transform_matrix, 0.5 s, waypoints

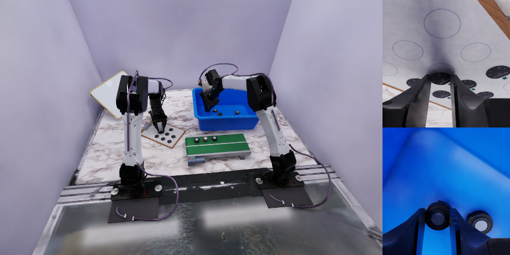R 503 -65 38, 46 28 -84, 51 -86 -1, 27. L 346 219 20, -4 0 -100, 26 -97 -1, 22. Camera -386 112 710, 73 -6 -68, -8 -100 0
right matrix: 0.729 0.508 0.459 0.503 0.422 -0.861 0.283 -0.065 0.539 -0.013 -0.842 0.038; gripper: 0.027
left matrix: 0.964 0.262 -0.039 0.346 0.262 -0.965 -0.001 0.219 -0.038 -0.010 -0.999 0.020; gripper: 0.022

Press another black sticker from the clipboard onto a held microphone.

right matrix: 0.795 0.422 0.436 0.466 0.170 -0.845 0.507 -0.058 0.583 -0.329 -0.743 0.104; gripper: 0.015
left matrix: 0.971 -0.070 0.227 0.340 -0.013 -0.970 -0.241 0.196 0.237 0.231 -0.944 0.102; gripper: 0.012
